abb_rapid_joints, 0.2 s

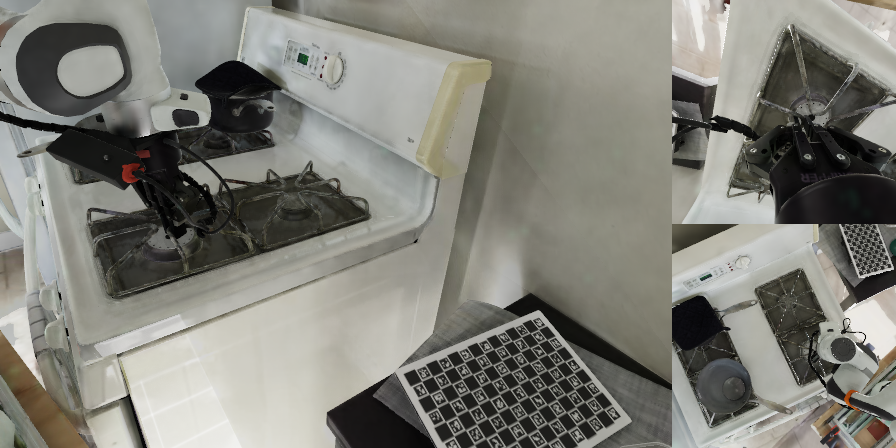R joints 6 -16 8 -168 3 158 4, 350 84 38, 9 1 -100, -13 99 0, 16. Camera 70 -466 410, 66 53 -53, 65 -76 4
MoveAbsJ [6.4,-16.3,8.5,-168.0,3.2,157.7,4.1], vmax, fine, tool0;
g_MoveTo 15.9;

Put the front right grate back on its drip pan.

MoveAbsJ [6.2,-14.8,8.4,-167.2,2.9,158.2,3.7], vmax, fine, tool0;
g_MoveTo 30.1;
